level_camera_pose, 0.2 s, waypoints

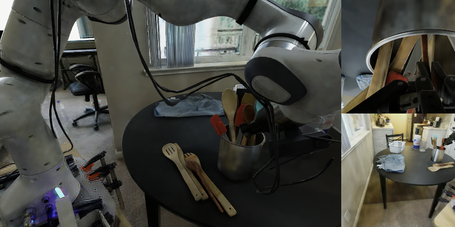R 242 333 496, -9 76 64, -98 5 -21, 10. Camera 514, -1 46 89, 100 2 0
R560583374491576564402505479010

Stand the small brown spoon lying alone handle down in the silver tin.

R561587374491579561402505479000
